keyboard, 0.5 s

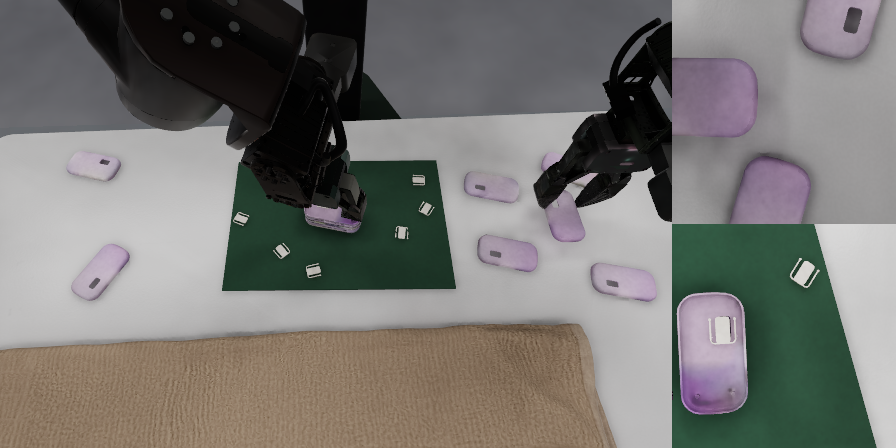R -23 489 282, 6 97 23, 96 0 -27, 61. L 338 522 312, 0 100 0, -100 0 -3, 47. Camera 559, 0 88 47, 100 1 0

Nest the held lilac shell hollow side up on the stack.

R> d7 r2 w15 k6 q1 j1 L> x8
